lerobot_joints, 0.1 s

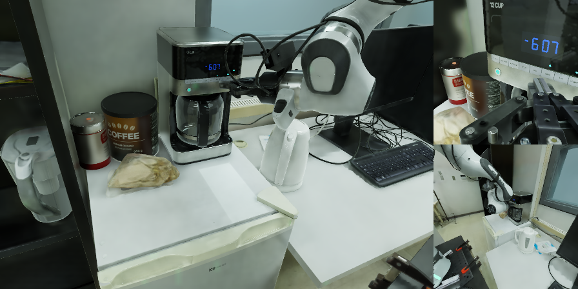R joints -5 14 5 -127 149 137 20, 703 56 395, 92 33 -20, 34 -94 0, 0. Camera 163 500 657, 66 -53 -54, -59 -80 7
{"j1.pos": -5.1, "j2.pos": 14.0, "j3.pos": 4.9, "j4.pos": -126.7, "j5.pos": 149.2, "j6.pos": 137.4, "j7.pos": 20.5, "grip.pos": 0}

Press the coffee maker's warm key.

{"j1.pos": -5.1, "j2.pos": 16.6, "j3.pos": 4.8, "j4.pos": -123.2, "j5.pos": 148.1, "j6.pos": 138.4, "j7.pos": 21.7, "grip.pos": 0}
